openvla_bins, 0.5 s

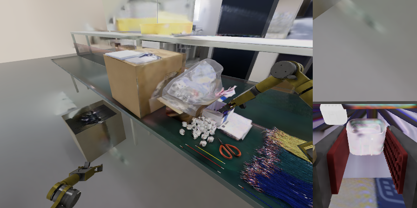R 414 29 787, -36 47 81, -75 36 -55, 28. L -415 420 865, 0 18 98, 100 -4 1, 83. Base. Camera 533, -1 -85 -53

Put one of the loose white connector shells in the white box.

119 142 142 108 124 120 73 128 128 128 128 128 128 255 128 128 128
